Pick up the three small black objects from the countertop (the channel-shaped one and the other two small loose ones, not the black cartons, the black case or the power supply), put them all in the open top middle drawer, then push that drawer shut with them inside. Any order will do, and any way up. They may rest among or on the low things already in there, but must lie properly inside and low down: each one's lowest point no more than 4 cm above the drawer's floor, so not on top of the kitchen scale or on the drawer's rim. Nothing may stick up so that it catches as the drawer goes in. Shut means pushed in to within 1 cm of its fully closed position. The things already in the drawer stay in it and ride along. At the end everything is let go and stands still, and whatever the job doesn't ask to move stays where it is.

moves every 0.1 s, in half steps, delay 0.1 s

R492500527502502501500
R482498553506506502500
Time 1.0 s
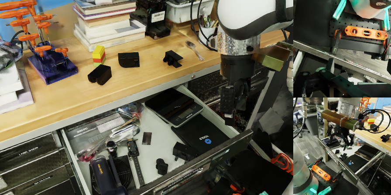C539 R554604354512595470440483422085e603504276

R473498582508508501500
R468498599508512501500
R467498609508514501500
R471500592504512500500
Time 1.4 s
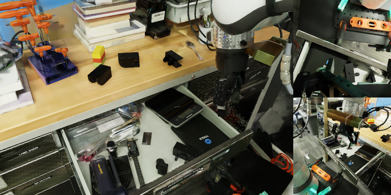C539 R550604364509596475438486423085e599501281

R471500592504512500500
R466500594506512500500
R461498603507514503500
R465498585506512502500
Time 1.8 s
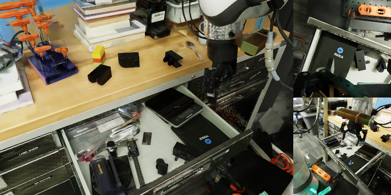C539 R547604378509597478435489425085e592498291

R464498589506514502500
R462498593506514502500
R459498602507514503500
R465498587506512502500
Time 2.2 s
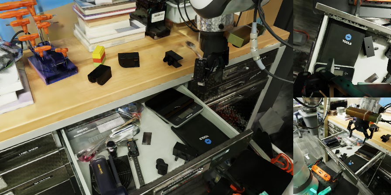C539 R543604389507598481431491428085e586496299

R463500591506512502500
R462500595507514503500
R458498604509514504500
R465498587507512503500
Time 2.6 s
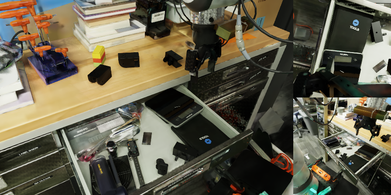C539 R540603400506599485428493431085e581496306

R464500589507512503500
R462500595507512503500
R458498604509514504500
R464498589507512503500
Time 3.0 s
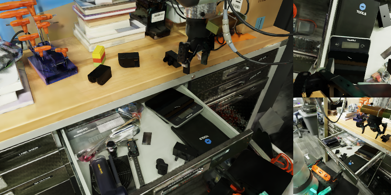C539 R535603413504599489425495434085e575497315

R462498593507512503500
R461498596507512503500
R460498605509514504500
R465498592507512503500
